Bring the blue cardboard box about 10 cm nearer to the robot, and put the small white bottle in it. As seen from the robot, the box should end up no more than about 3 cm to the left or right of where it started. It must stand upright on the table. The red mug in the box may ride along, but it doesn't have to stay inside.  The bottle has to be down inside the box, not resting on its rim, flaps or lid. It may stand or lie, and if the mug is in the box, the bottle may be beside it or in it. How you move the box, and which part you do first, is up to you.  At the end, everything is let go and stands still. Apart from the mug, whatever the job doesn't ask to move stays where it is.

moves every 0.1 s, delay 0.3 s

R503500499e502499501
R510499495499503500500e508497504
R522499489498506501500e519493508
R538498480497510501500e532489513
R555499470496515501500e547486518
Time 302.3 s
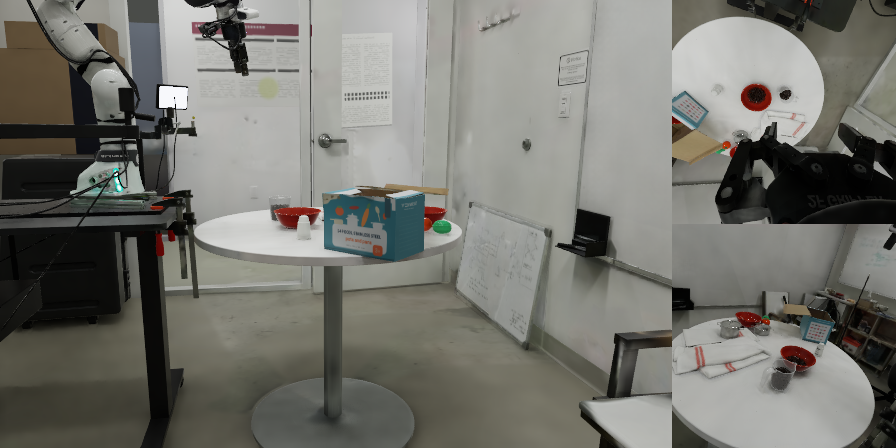C510 R421453686510596527459480589084e295387653

R570503461494518502500e562484521
R581508453493521503500e576486521
R590515446491522503500e588490520
R597522439491524504500e598497516
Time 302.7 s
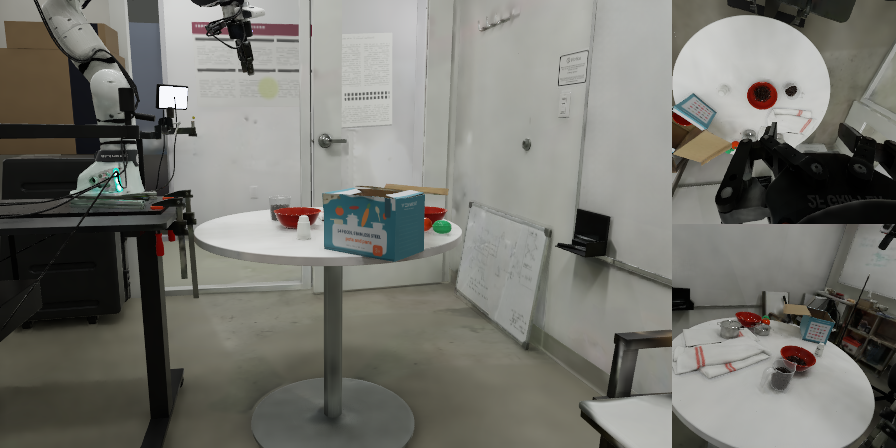C510 R429453682512596525467480592084e301385655

R600531432491525504500e606505511
R601541425491526504500e610516504
R599551418492526504500e612527496
R573538440494518503500e583524494
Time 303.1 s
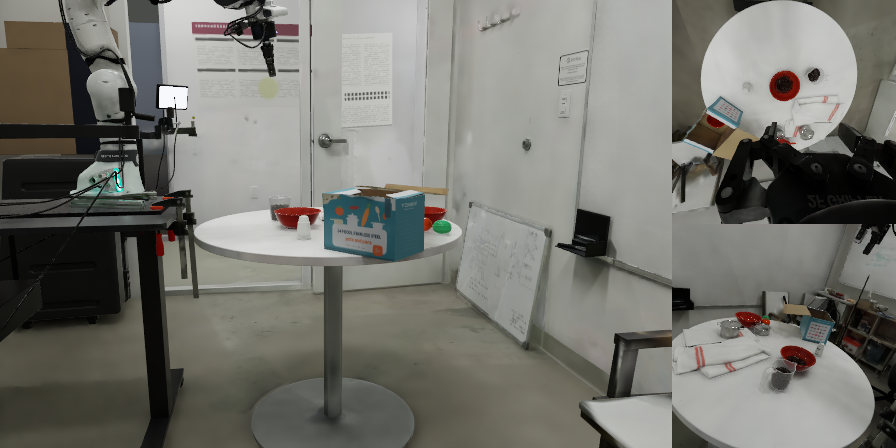C510 R452457666514598517489485598084e322382660

R569544437494518503500e581532488
R568551431494520503500e579541481
R568563418494523502500e582552474
R565577410495523502500e582562467
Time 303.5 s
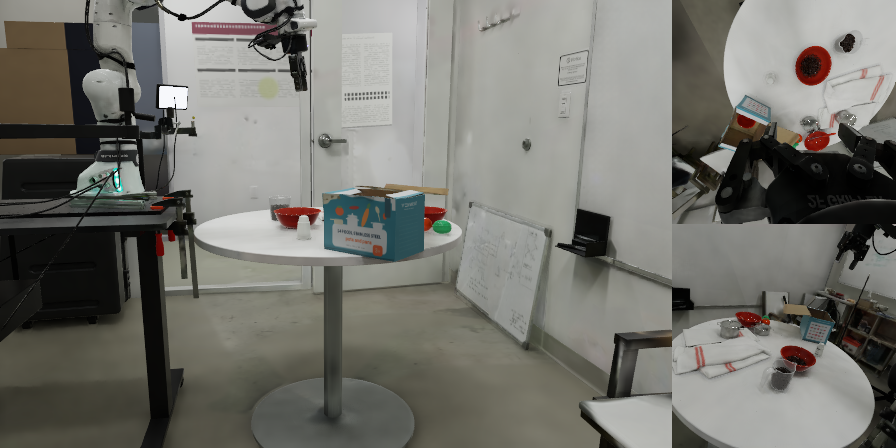C510 R475472645513599508512491599084e349387660

R549560434496517501500e561550473
R543562436497516501500e554555471
R537562437497516500500e548558469
R533567432497518500500e544564466
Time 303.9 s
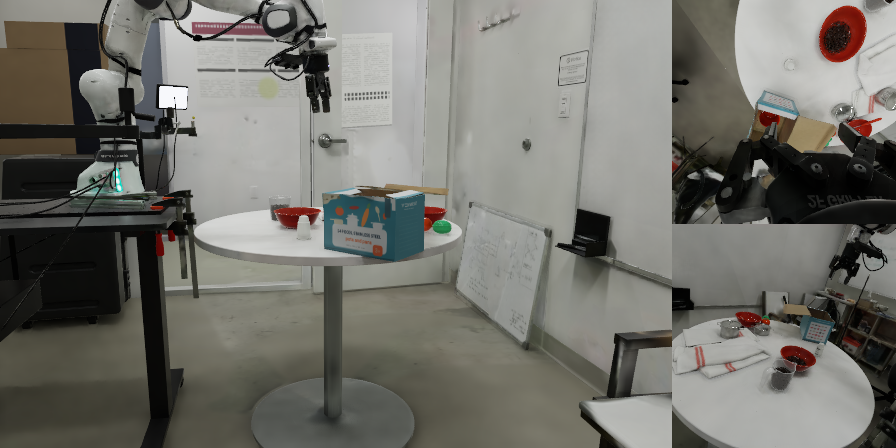C510 R491490623511599501532496595084e369399654

R527572430497517500500e539567465
R521570435498516500500e533566466
R517560446498514499500e525559471
R515545459498511499500e518548477
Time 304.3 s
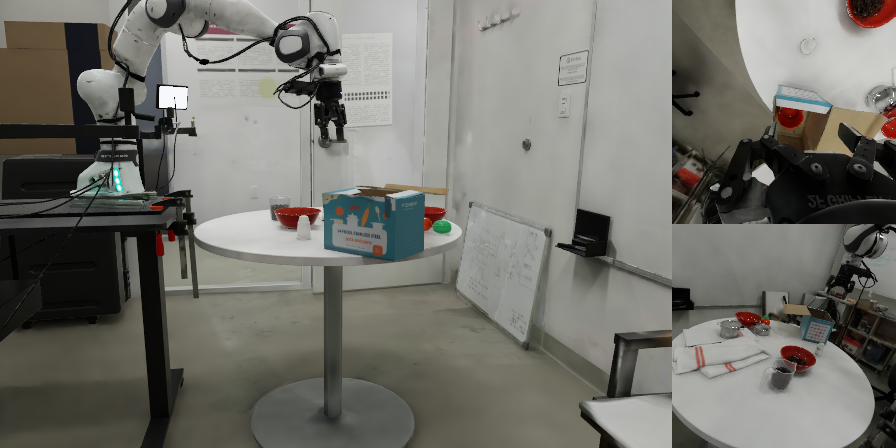C510 R498510605508600497547499588084e383414646

R513528473498507498500e511535484
R512512485499505498500e507522490
R511502492499503498500
R509498495
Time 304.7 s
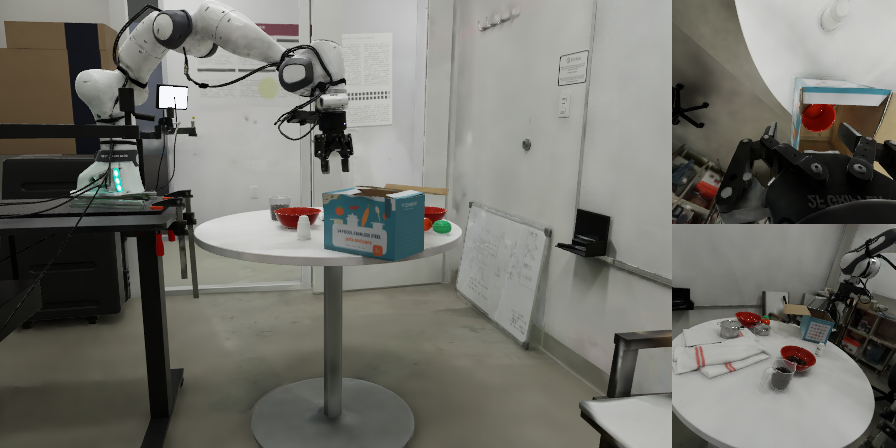C510 R500529589507600495558500581084e390428638

R506498497
R504499497
R503500497
R502501497
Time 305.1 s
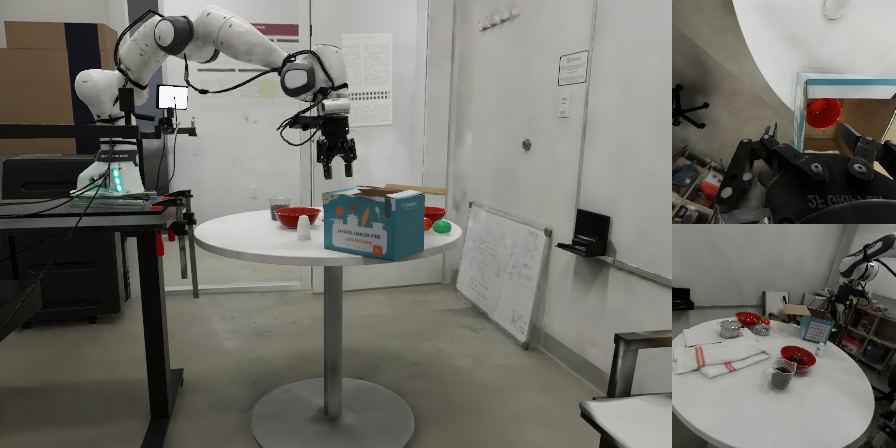C510 R502531587508600494560500580084e391432637

R501501498
hold
hold
hold
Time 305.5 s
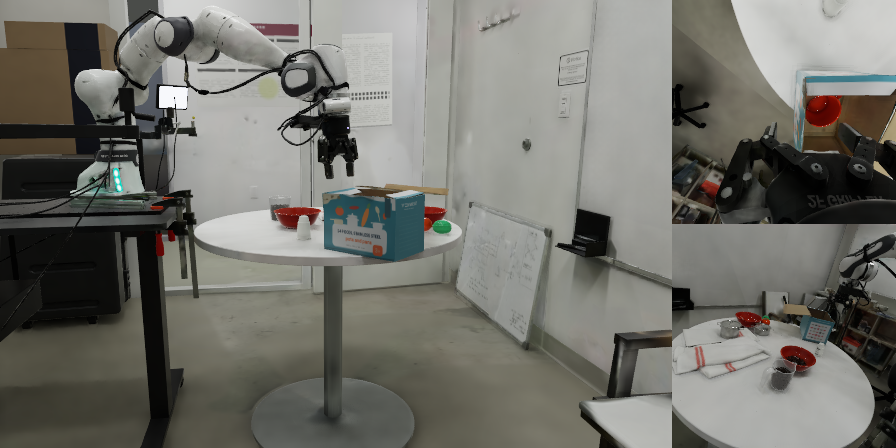C510 R503531586508599494561500579084e391433637

hold
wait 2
R499504500500500501460
R500509500500500501460
R501520500500499501463
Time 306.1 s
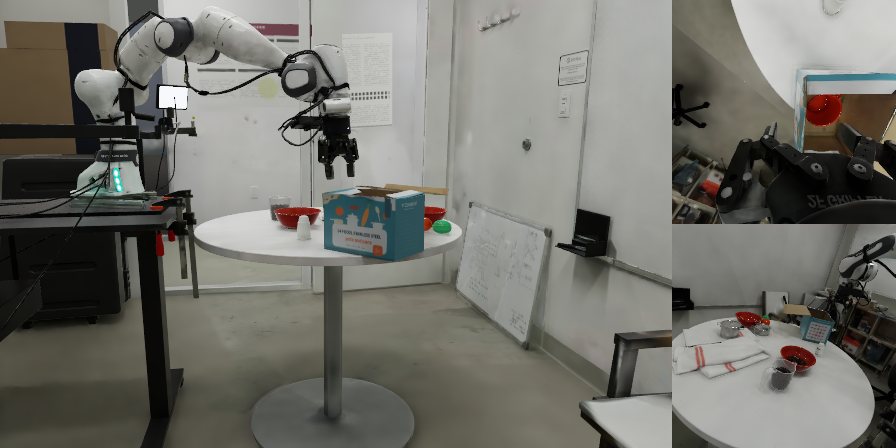C510 R503531586508599494561500579084e391433636

R502530501500499500473
R504535500500499500483
R506536499499499499492
R507527498
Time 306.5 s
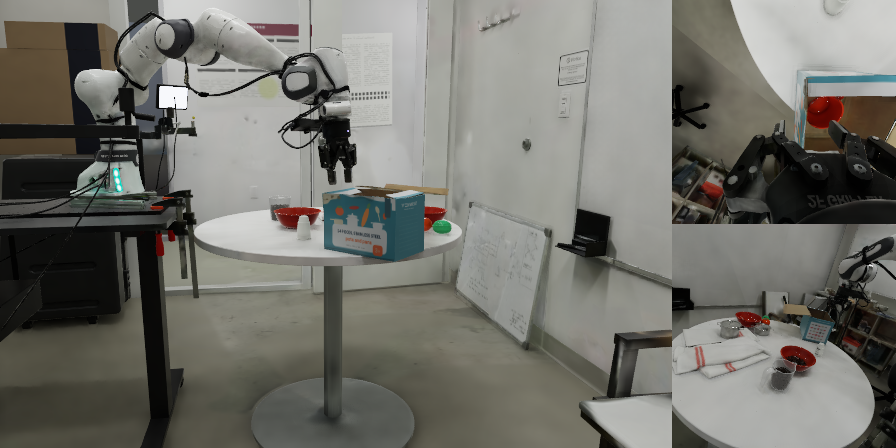C510 R503534586507600494561500579057e392435636

R507518497
R506507498499499498460
R506501498499500498460
R505497498499500498460
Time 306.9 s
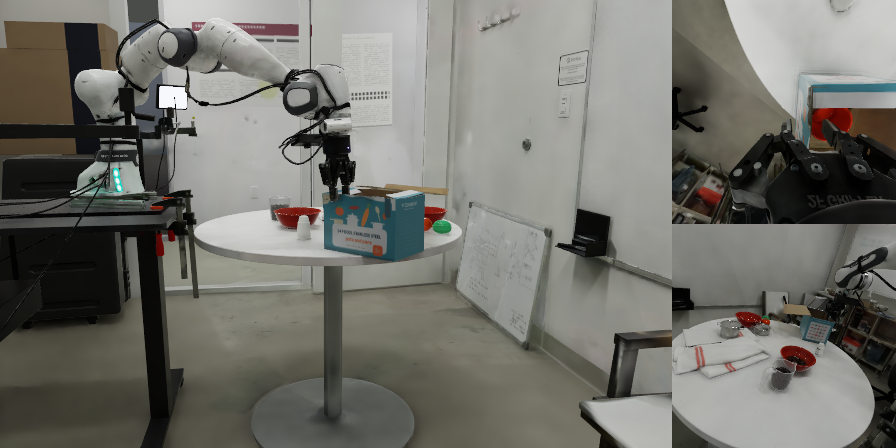C510 R502544587506600494560501580045e393440635

R504495498499500498469
R503495499500500499479
R502494499500500499488
R499493499
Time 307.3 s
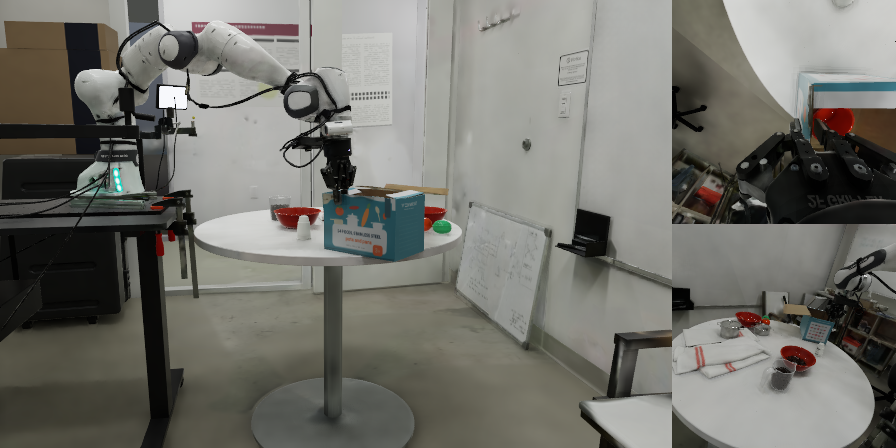C510 R503545587507600494560501580017e394441635

R496491499
R486489500
R477487500
R466487501
R458486503
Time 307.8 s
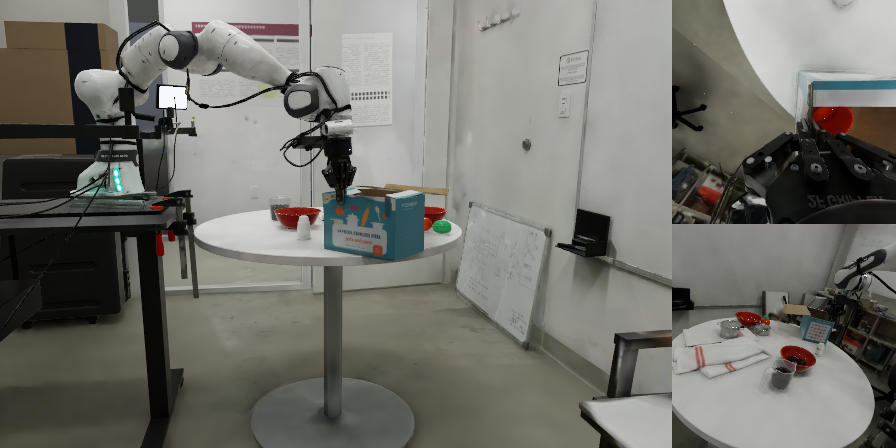C510 R503545586507600494560500580004e394441635

R452486504
R449486506
R450487507
R453488507500497499497
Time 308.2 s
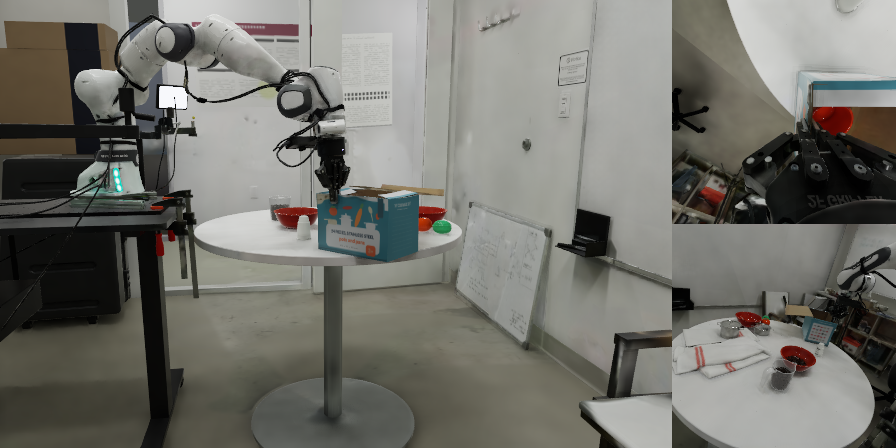C510 R498545586507600494562500579004e391435635

R459489507499497499497
R464491507499497499497
R470491506500497499497
R475492505500497500497
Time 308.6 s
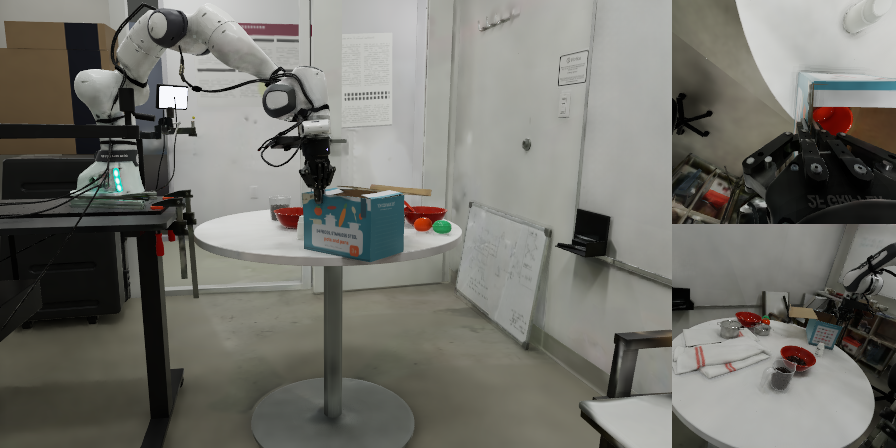C510 R488545586507600494562500578004e387426636

R480492503500497500497
R484492502
R487492501499497499497
R488491500499497499497
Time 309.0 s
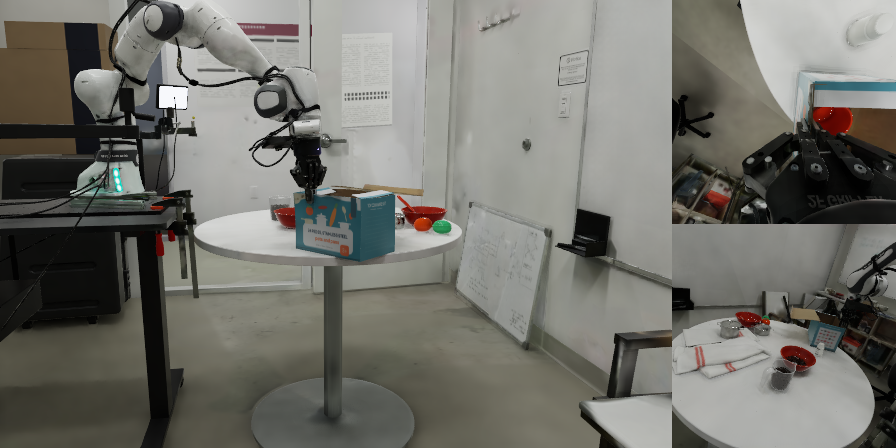C510 R483545588507600494562500578004e385421636

R489491500499497499497
R489492500
R491487499500499500540
R495483499500500500540
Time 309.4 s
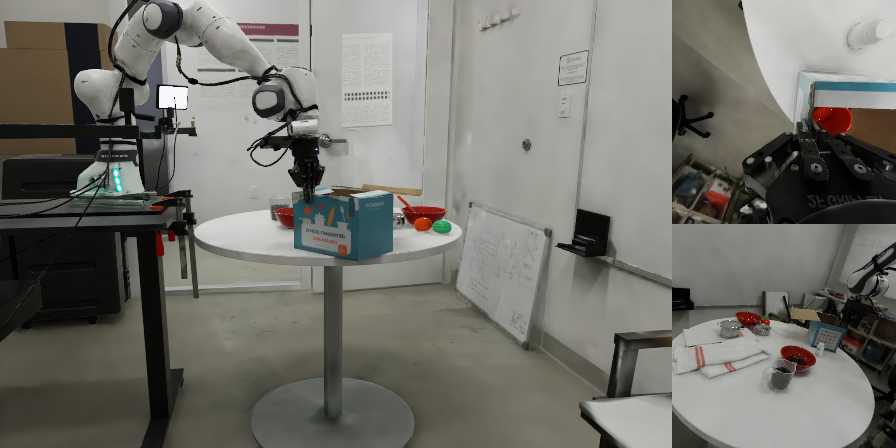C510 R481544588507600494561500579004e384420636

R498471506500499500540
R497464514501498501540
R493463534502495504540
R490464550503492506540
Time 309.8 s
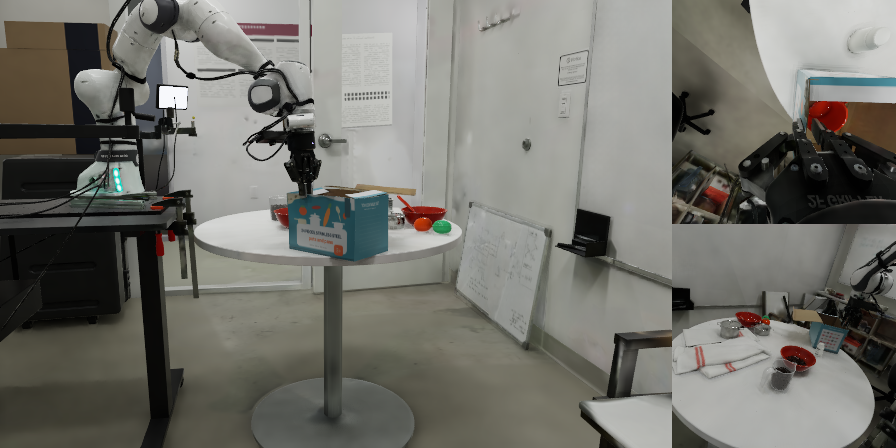C510 R480539587509599493560500580020e381416637

R490473554504491506540
R490482548503492506532
R490490536502494505523
R490496526502496505514
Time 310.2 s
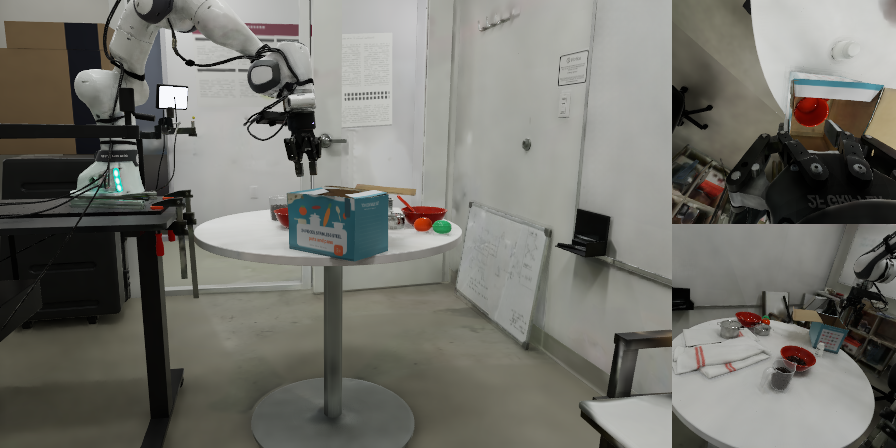C510 R480526595509599494555500583056e377409641

R492499520502497505505
R494501516502498504500
R496501513501498504500
R497502512501498504500
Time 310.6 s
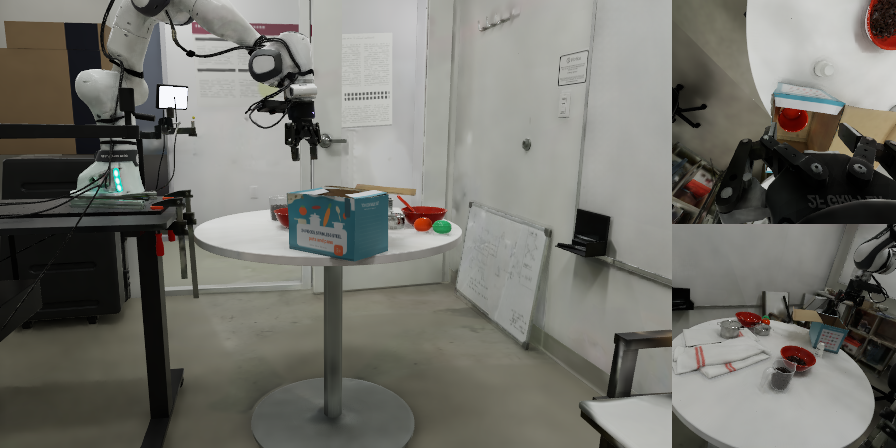C510 R478520606507600497549500587084e373403645

R497502512501498504500
R498502512501498504500
R498502512501499504500
R498503510501499503500
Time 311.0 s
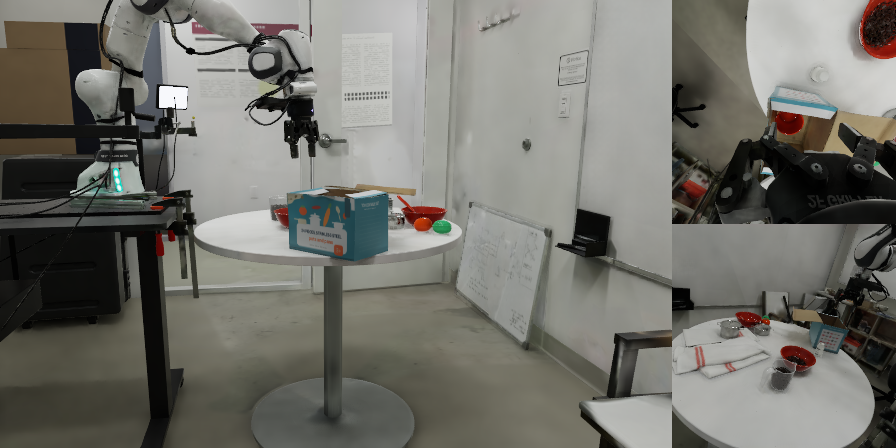C510 R477518609506600497547500588084e371402646

R499504508501500503500
R499505505501500503500
R499506504501500503500
R500506504501500503500
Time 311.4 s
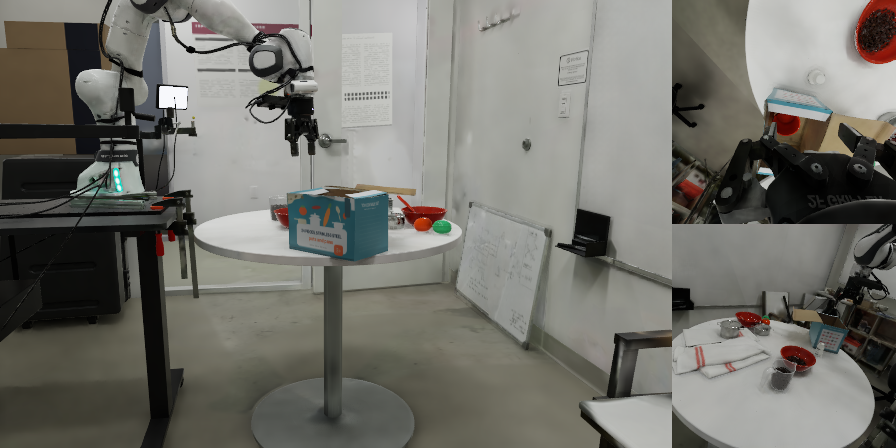C510 R476517612505600498546500589084e371401647

R500506504501500503500
R501506503
R503505501
R504504500
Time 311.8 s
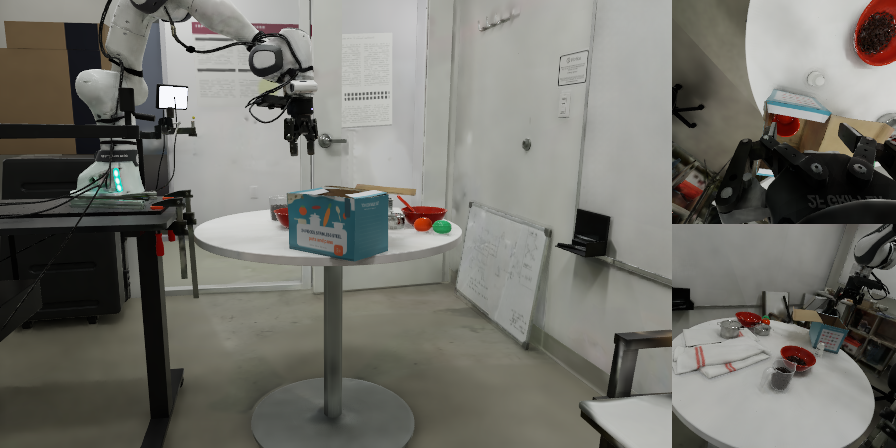C510 R476517612504600498546500589084e370401647

R505503498
R505502498
R505501498
R503501499
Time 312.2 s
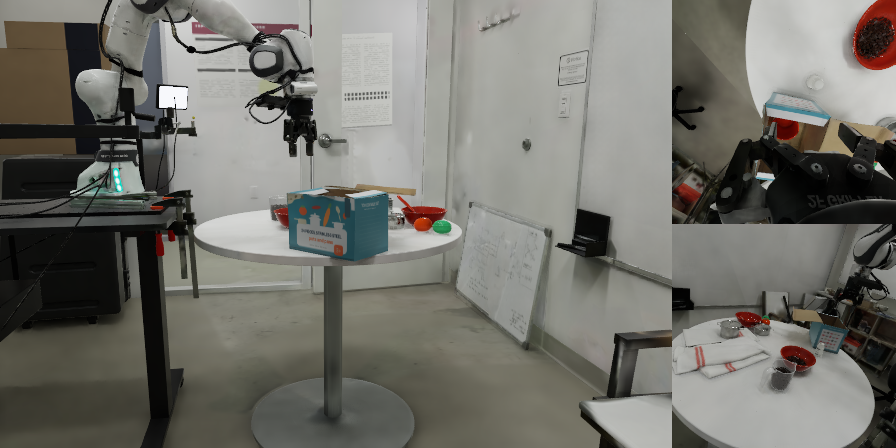C510 R475518613502600499545500589084e371401647

hold
hold
hold
hold
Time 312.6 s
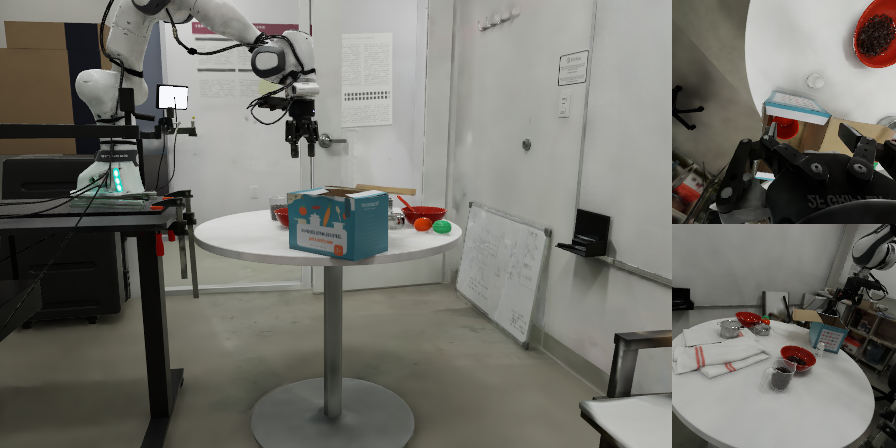C510 R476519613502600499545500589084e372402647

R498505506
R498510511
R497521521500500501500
R495530528501499501500
R495533529
R496538527
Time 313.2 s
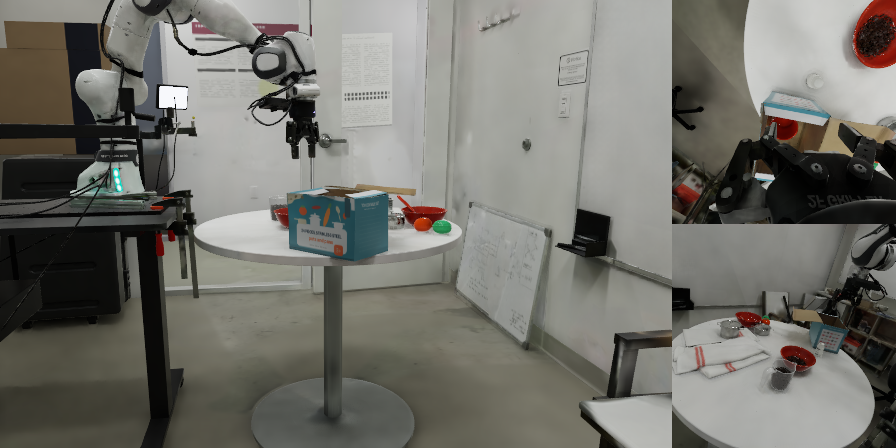C510 R476520614502600499545500589084e373403647

R496540524
R496540520
R496537516
R497532513
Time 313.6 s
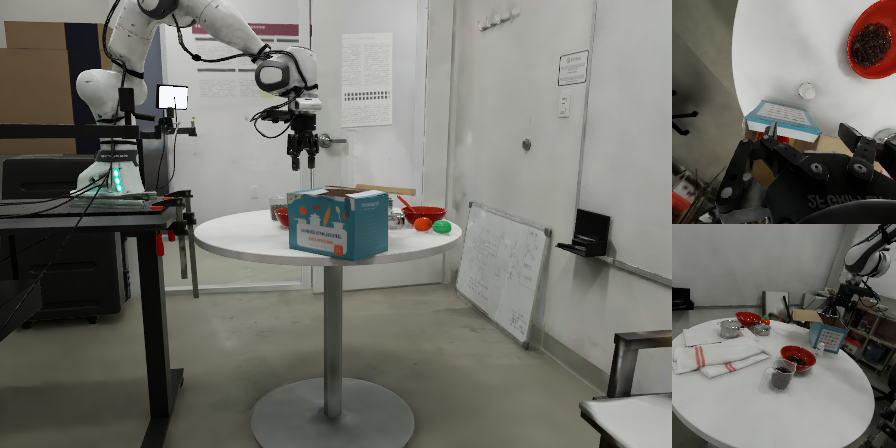C510 R475529623499600500544500590084e376405649

R498527510
R498522508
R498518506
R498514505
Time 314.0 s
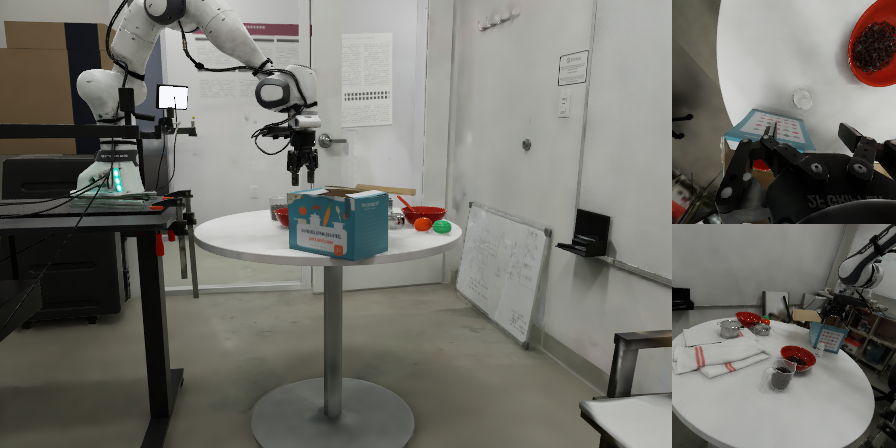C510 R474541628499600501544500590084e379408649

R498511504
R498510504
R498509504
R498510504
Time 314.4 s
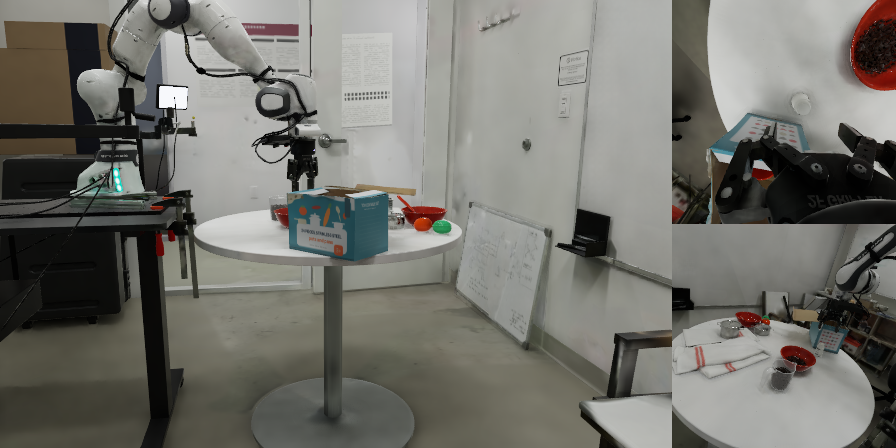C510 R474546630499600500544500590084e382411650

R498509504
R498507503
R498504502
R498502501
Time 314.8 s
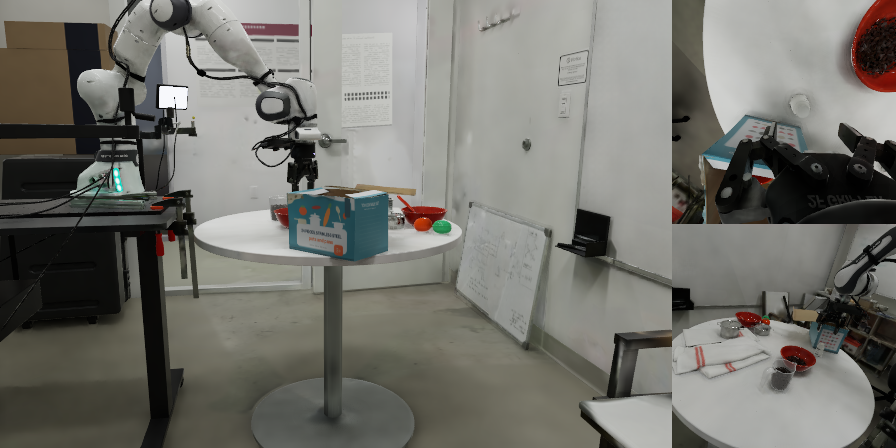C510 R474549631499600500544500590084e382412650

hold
R498500501
R497499501
R498498501
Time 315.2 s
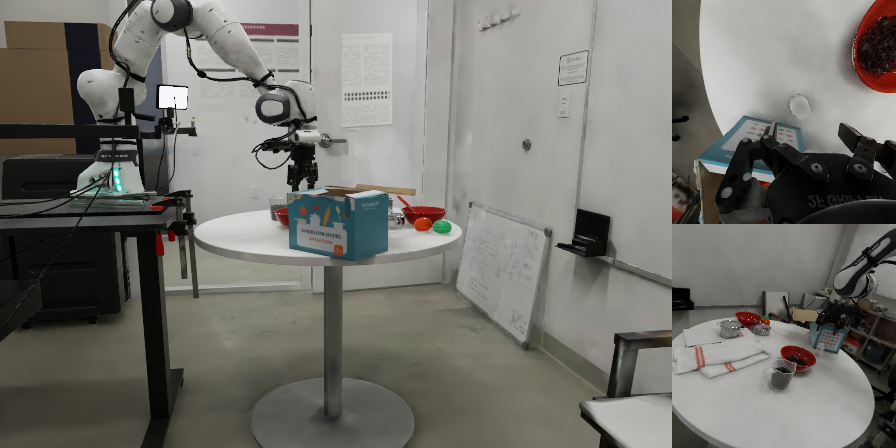C510 R474550631500600500544500590084e383413650

R498497500
R498496500
R499496500
R499497500
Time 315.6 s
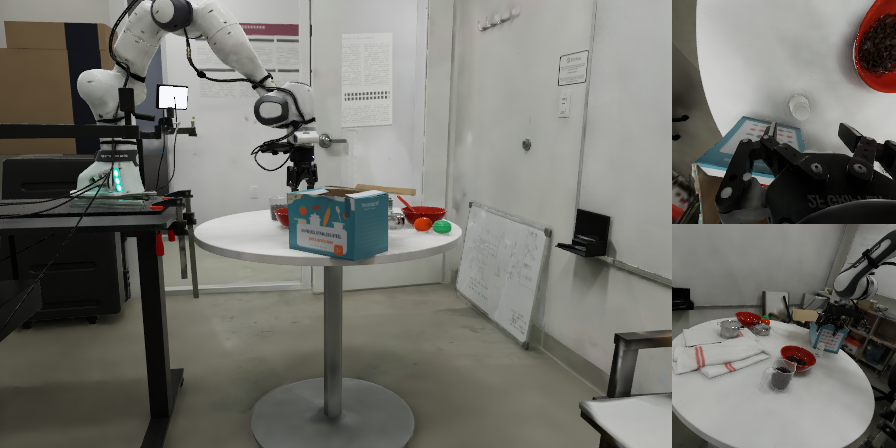C510 R474551631501600500544500590084e383412650

hold
hold
hold
hold
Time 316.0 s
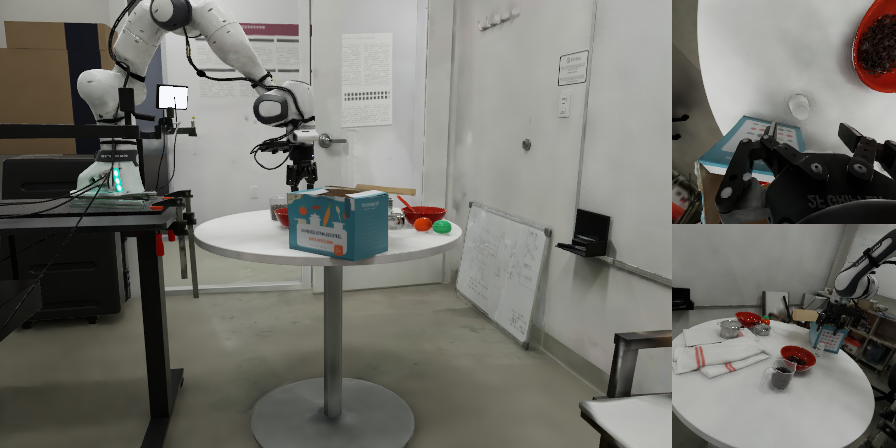C510 R474550631502600500544500590084e382412650

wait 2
R501507500
R501513500
R502527500
R504540500499501499500
R506546499
R508546498
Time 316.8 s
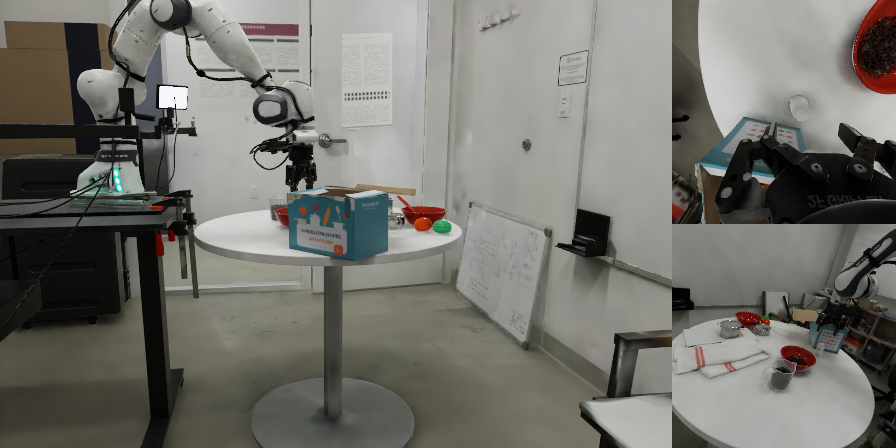C510 R473551632501600500544500590084e383412650

R509535498
R511524497
R512514496
R512509496
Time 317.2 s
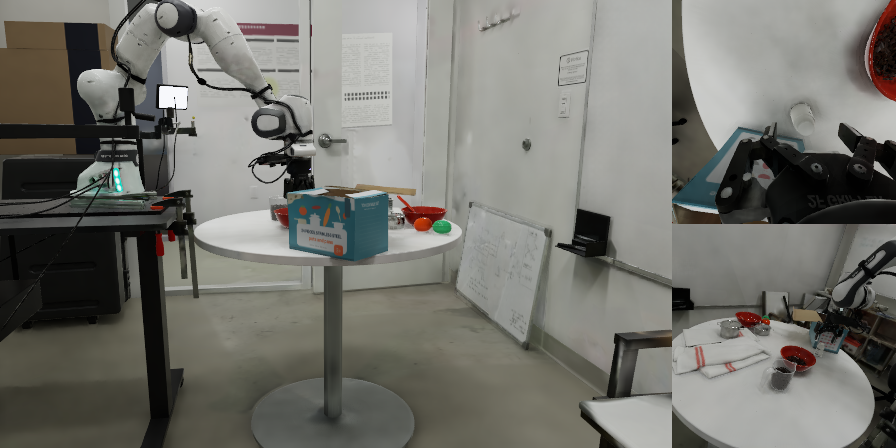C510 R472561632501600500545500589084e386417649

R511506496499500499460
R510507496499500499460
R509507496499500499460
R509507497499500499460
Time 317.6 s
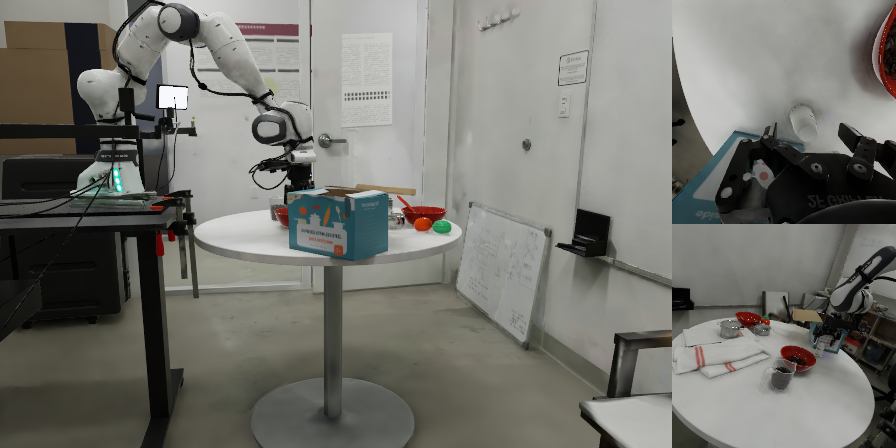C510 R472564632501600500545500589083e388420649

R508507497499500500460
R506505497499500500460
R503503498499500500460
R501501498499500500467
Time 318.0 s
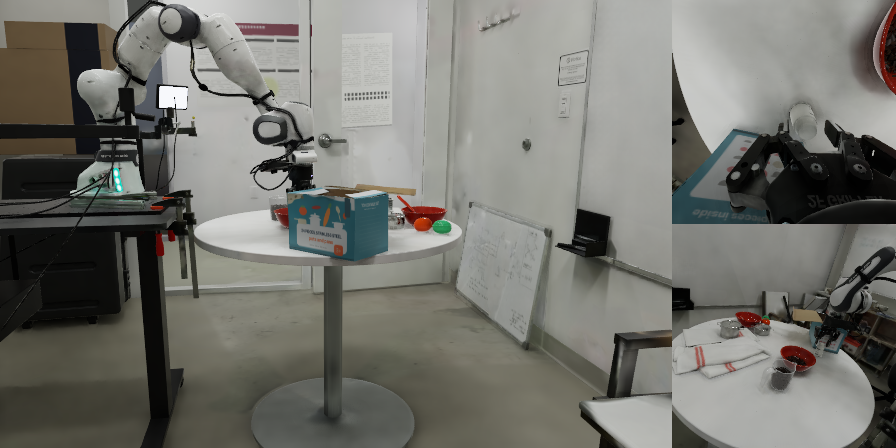C510 R473565632502600500545500589048e388420649

R498495499500500500468
R498488499500500500468
R498471499500496501490
R497454500501492501490
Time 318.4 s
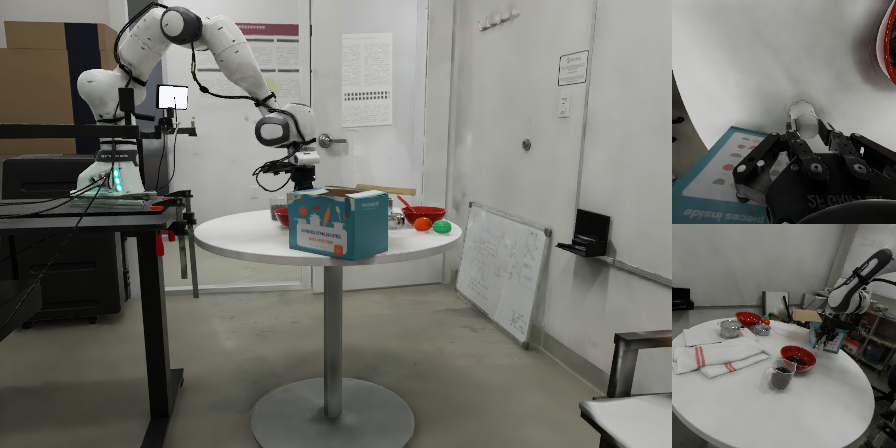C510 R475566632502600499545500589032e389422649

R495438501501485502490
R492429502502478503490
R489425504503474504490
R486426504503472504490
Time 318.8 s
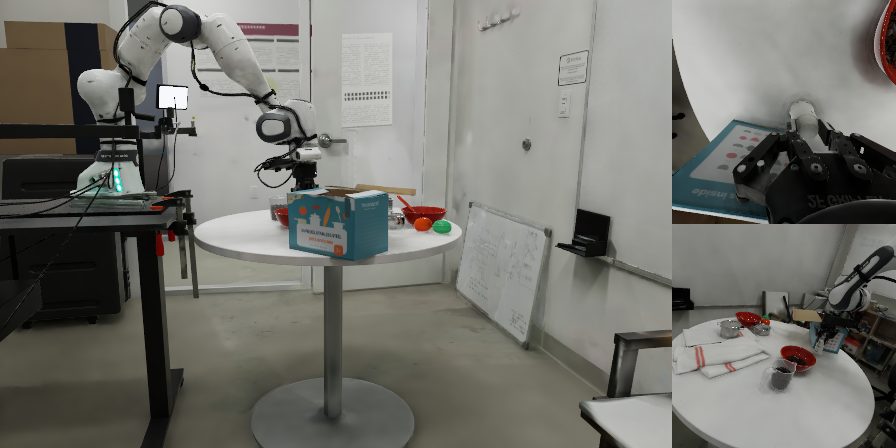C510 R477561631503600498542501591032e388419649

R485428504503471504490
R485431504503470504490
R485433504503470504490
R486435504503471504490
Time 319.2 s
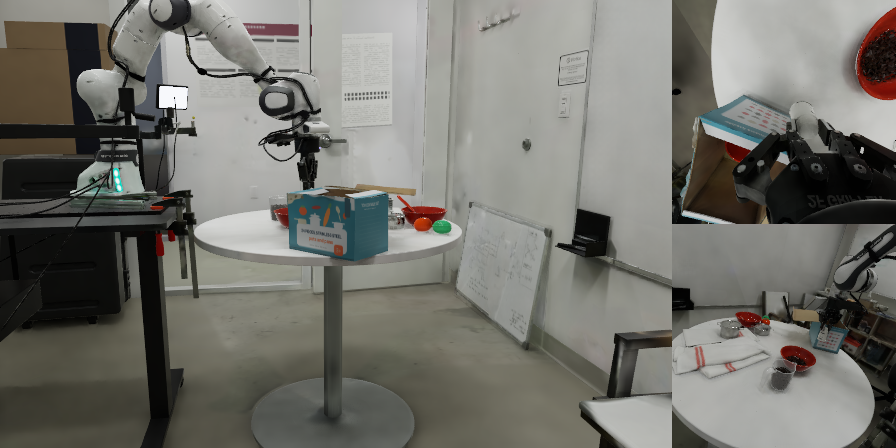C510 R478542630501600498521502598032e381410649

R488447504503476503490
R489458504503481503490
R489474504502487502490
R490485504502491502490
